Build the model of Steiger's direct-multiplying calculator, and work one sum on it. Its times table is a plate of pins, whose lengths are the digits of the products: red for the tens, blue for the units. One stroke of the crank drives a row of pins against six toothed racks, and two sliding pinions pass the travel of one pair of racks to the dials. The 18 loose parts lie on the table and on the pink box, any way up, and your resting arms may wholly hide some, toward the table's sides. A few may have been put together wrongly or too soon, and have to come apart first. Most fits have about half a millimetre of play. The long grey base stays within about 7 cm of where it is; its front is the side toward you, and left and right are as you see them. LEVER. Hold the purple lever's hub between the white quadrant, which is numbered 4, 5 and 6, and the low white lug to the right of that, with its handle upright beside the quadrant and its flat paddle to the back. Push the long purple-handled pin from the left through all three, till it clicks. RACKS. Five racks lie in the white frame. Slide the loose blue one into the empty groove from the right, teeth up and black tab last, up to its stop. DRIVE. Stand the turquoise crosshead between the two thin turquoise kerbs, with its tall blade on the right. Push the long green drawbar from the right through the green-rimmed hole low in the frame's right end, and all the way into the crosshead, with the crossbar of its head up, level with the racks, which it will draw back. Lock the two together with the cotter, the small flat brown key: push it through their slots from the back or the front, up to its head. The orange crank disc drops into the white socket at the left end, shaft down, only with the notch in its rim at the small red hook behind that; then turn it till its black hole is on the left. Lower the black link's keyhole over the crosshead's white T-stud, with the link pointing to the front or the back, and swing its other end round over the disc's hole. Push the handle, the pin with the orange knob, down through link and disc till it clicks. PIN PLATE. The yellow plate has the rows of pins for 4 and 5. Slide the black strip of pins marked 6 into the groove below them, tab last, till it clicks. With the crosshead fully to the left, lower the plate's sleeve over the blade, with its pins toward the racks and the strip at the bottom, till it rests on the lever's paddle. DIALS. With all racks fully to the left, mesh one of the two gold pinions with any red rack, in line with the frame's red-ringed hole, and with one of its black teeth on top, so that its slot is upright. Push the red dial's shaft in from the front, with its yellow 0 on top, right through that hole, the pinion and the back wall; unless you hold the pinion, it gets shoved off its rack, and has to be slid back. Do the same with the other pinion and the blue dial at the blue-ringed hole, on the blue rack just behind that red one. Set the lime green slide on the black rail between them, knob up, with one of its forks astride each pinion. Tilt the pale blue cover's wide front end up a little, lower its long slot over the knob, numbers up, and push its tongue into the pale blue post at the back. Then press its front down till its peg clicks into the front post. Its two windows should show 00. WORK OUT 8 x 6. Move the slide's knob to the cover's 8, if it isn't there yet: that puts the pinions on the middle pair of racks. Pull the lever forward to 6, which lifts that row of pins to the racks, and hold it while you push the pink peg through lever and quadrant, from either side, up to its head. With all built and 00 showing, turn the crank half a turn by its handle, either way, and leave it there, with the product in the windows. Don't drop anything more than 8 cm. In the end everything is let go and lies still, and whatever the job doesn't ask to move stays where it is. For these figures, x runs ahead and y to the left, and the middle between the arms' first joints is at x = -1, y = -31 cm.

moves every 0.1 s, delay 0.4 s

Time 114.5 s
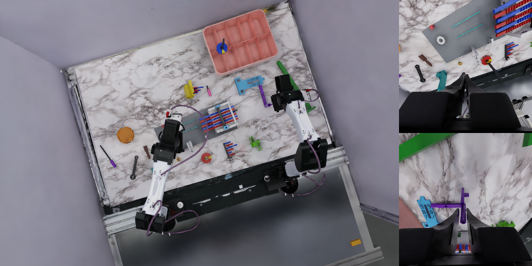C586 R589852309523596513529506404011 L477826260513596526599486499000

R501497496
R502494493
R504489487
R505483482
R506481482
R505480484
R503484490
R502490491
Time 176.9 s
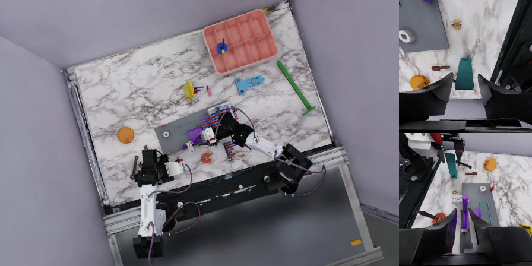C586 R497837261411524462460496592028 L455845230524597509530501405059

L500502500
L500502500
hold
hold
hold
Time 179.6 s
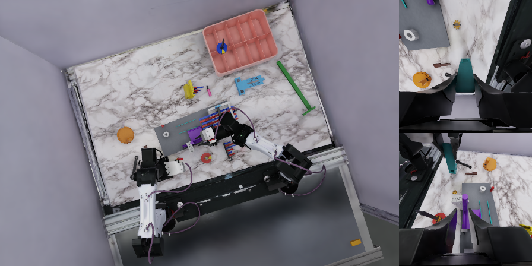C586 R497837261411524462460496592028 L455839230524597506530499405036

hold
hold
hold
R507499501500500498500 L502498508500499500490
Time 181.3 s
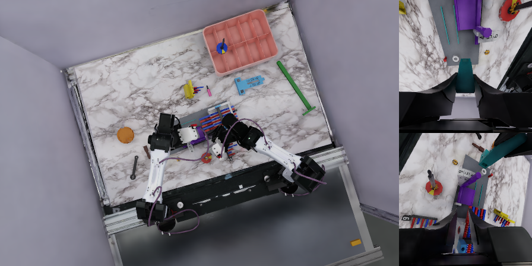C586 R512839265424560473442458570028 L471831265524597509534500406036

R508496496510490494500 L523520524503497499490
R504494496507493496500 L517522519503497499490
R502494496505496497500 L509520511502498500490
R500493497503497498500 L505519506501498500490
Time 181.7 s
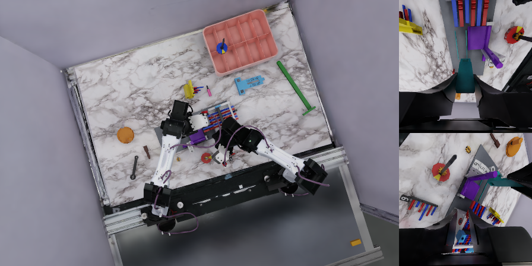C586 R517840264436573477427451549028 L482835278525596509536499407036

R499493498502498499500 L504517502
R499494498 L503517499
R498494498 L503515499
R498494498 L503514499
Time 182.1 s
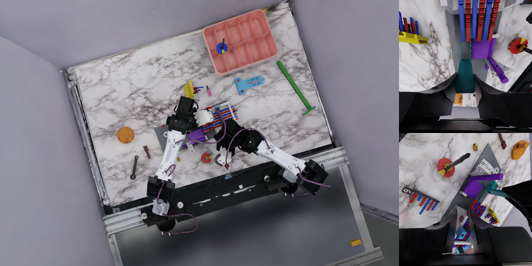C586 R519840264439576478424451543028 L485838282526596511537501407036

R498495499 L503513499
R499497499 L503513499
L503512499
L502508500
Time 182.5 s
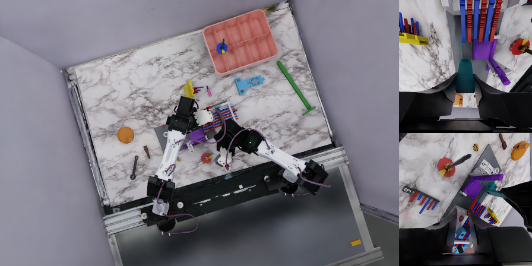C586 R518840264439576478423451542028 L486839282526596511537501407036

L501504501
hold
hold
hold
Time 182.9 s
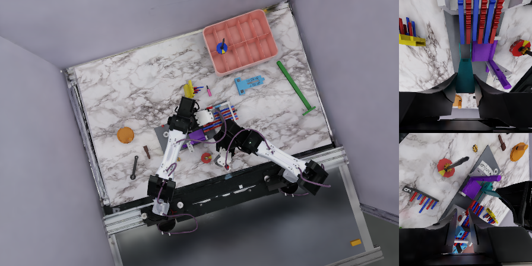C586 R518839263440577478423451541028 L486842281525596510538500407036

hold
hold
L499502499499500501490
L499504499
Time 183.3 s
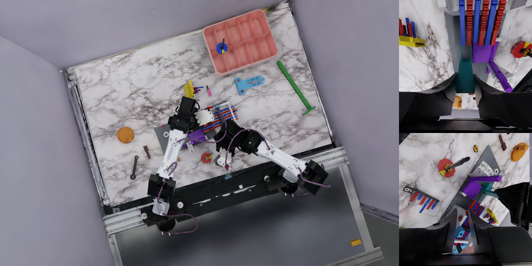C586 R518839263440577478423451541028 L486842282525596511538500408036

L499504499
L500503499
L500502499
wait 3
L501502500
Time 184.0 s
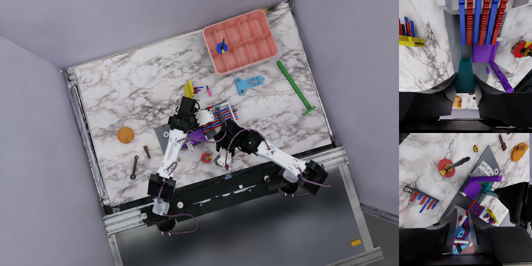C586 R518839263440577478423451541028 L486843282524596510538500408036

L501503500
L501505500
L501506501
L501506501
L501505500500501500490
L501504500
L500503500
L500502500
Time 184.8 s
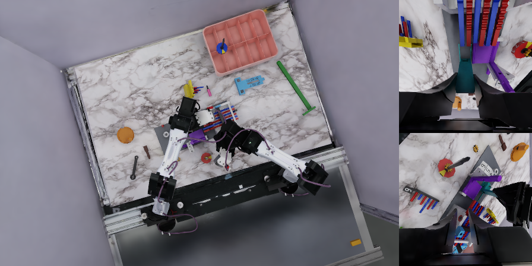C586 R518839263440577478423451541028 L486844282524597510538500408036

L500502500
L500502500
L500502500
L500502500
L500502499
L500502500
L500502499
L500502499
L500502499
L500502499
L500501500500500500504
L500499500
L500499500500500500515
L500499500500500500514
L500499500500500500512
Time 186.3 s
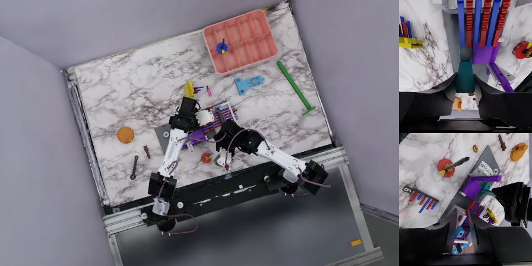C586 R518839263440577478423451541028 L486845282524597510538500407036

L501497501
L501496502
L501496502
L501496502
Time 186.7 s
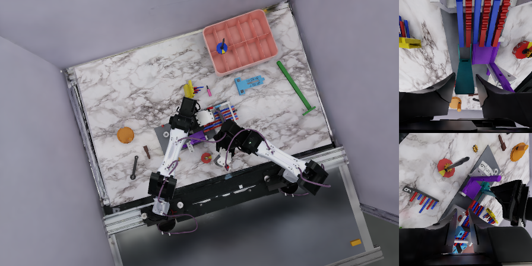C586 R518839263440577478423451541028 L486846281524597509538499407049

L501496502
L497493501
L492489500
L486483497
L480476494
L479473493
L479469493
L487470495503499499500
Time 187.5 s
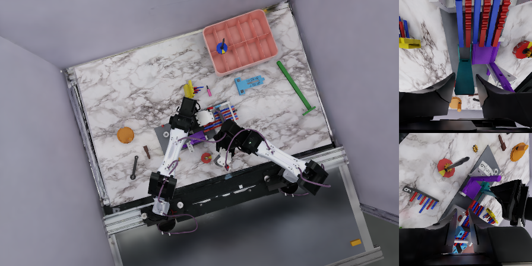C586 R518839263440577478423451541028 L486846281523597508537499407049

L493474497503500498500
L497479498503500498500
L497482498503500498500
L497483498503500498500
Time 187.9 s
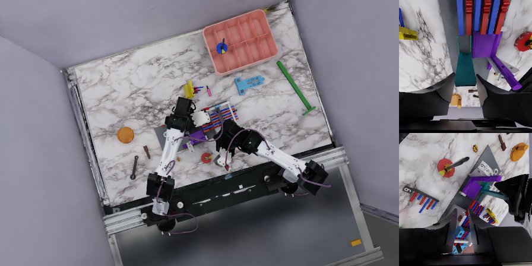C586 R518839263440577478423451541028 L481844280522597507538498407049

L497483498503499498500
L498484498503499498500
L498489499
L500495499
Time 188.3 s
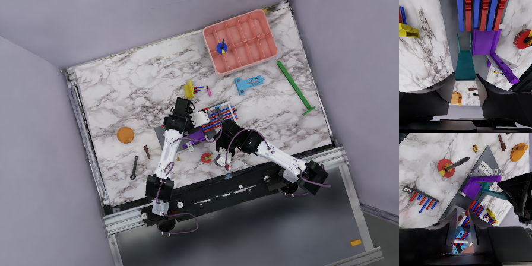C586 R518839263440577478423451541028 L481842279522597507537498407049

hold
L501503500
L500503501
L500503501
